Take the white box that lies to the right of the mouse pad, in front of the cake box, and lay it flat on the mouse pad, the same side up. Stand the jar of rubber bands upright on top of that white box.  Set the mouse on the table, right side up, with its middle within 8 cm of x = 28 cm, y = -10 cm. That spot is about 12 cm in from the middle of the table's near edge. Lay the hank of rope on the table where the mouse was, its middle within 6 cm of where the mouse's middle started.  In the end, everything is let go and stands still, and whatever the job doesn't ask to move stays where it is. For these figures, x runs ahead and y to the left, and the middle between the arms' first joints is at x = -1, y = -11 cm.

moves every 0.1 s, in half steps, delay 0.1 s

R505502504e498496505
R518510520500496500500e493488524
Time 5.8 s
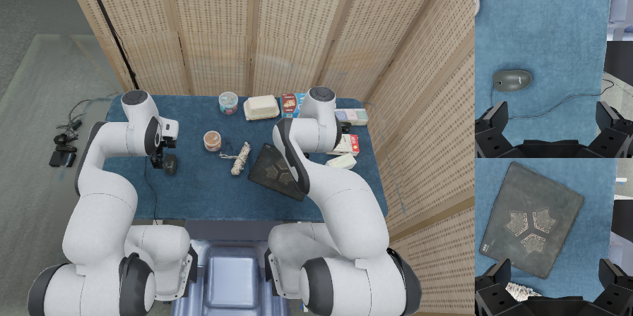C563 R560729372500600499499499400085e558644257 L433731369501600498501498400085e434645252

R541524541500490500500e486478553
R563538561500486500500e485468584
R582550569500484500500e489468604
R598562569500482500500e498472616
R614576565498480501500e511480627
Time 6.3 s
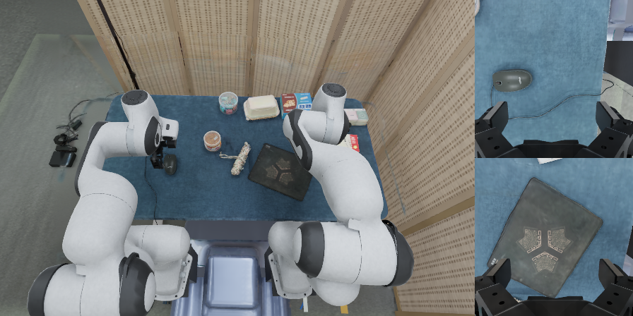C563 R577740386500600500512500401085e558639275 L433731369501600498501498400085e434645252

R626586558501480502500e525488632
R631592546501480502500e539500627
R630596528500480500500e548512615
R623598516500480500500e557520603
R610592505502482499500e559524586
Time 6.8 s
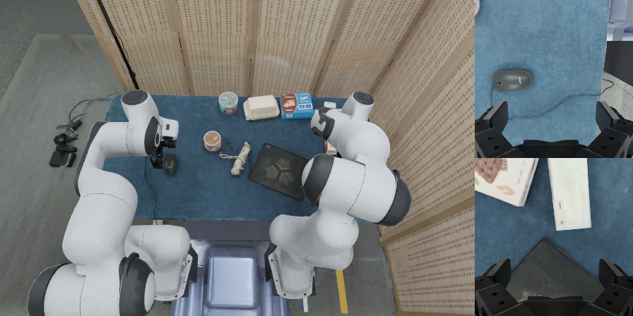C563 R612765395500600499530500405085e566639304 L433731369501600498501498400085e434645252

R591578495500486500500e552526565
R565558494500490500500e542522543
R536532498500494500500e525514525
R510510501e507504508
hold
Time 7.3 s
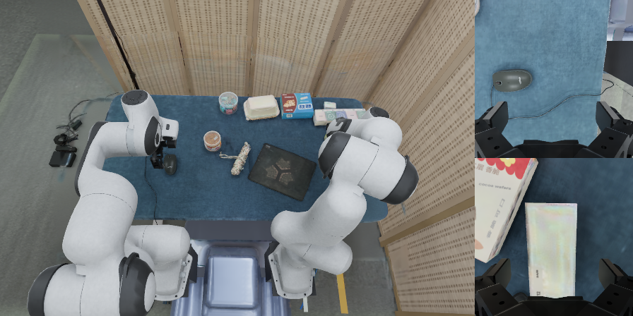C563 R627779393500600499537499407085e576643317 L433731369501600498501498400085e434645252

hold
hold
hold
R497524502
R495546503
R497560504
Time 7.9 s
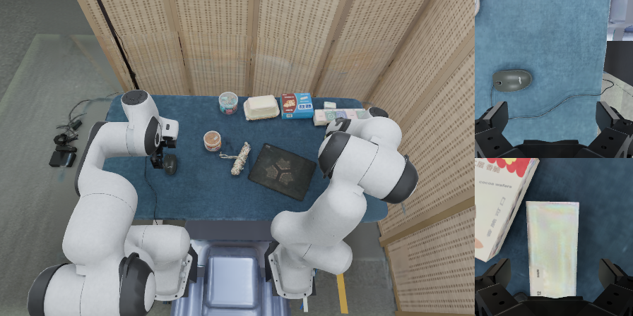C563 R626782394500600499538499407085e577644318 L433731369501600498501498400085e434645252

R501550502
R501534502
R501530502
R501522502
R502518503503500501489
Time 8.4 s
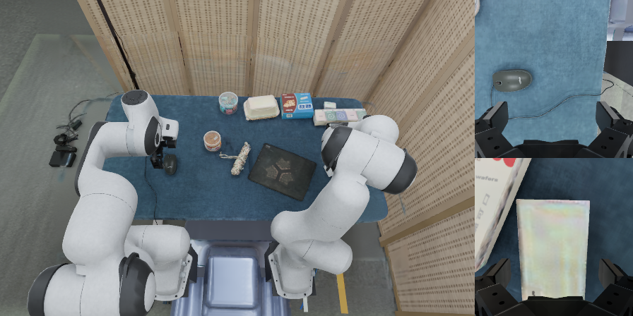C563 R626793393500600499538499407085e581648325 L433731369501600498501498400085e434645252

R502514503503500501489
R501514502500498500492
R498508501500498500460
R499500503500500500460
R499498503500500500460
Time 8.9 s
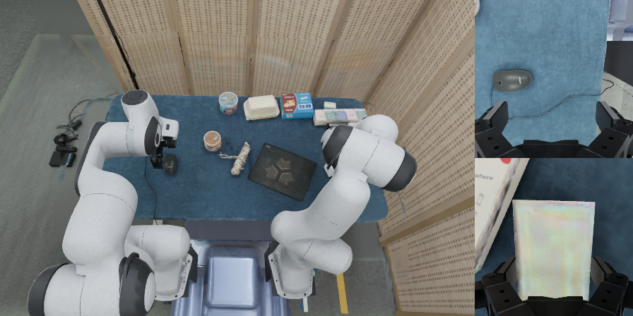C563 R626794394500600500538500408062e582649326 L433731369501600498501498400085e434645252

R499500503500500500460
R501494502500500500460
R500488500500500500460
R500480500500500500460
R499474498
